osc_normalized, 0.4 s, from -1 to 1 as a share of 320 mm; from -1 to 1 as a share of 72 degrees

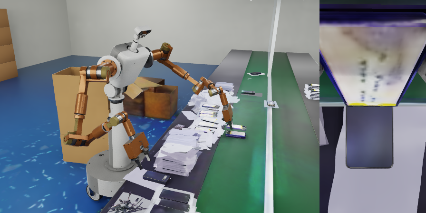R 613 -537 89, 42 4 -91, 10 -100 0, 84. L 870 233 67, 34 7 -94, -20 98 0, 63. Base. Camera 1334 -1649 896, -46 82 -34, 87 49 0

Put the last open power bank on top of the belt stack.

[0.000, 0.000, 0.000, 0.000, 0.000, 0.000, -1.00, 0.002, -0.010, 0.002, -0.006, -0.004, -0.004, -0.11, 0.000, 0.000, 0.000]
